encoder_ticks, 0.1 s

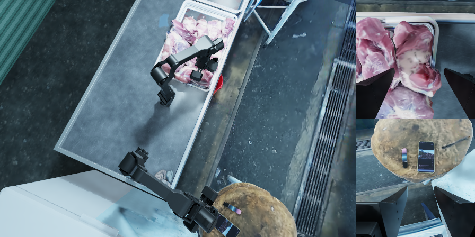R joints -11 94 90 -52 0 0, 412 -268 227, 55 -11 -83, -20 -98 0, 46. L joints 58 85 73 -79 1 58, 128 392 151, 0 -2 -100, 0 -100 2, 86. Camera 197 -86 1082, -8 18 -98, 92 39 0
1917,3117,3067,1459,2048,2048,46,2709,3015,2876,1150,2055,2713,86

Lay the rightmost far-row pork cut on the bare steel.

1918,3118,3067,1460,2045,2047,46,2709,3015,2876,1150,2055,2713,86
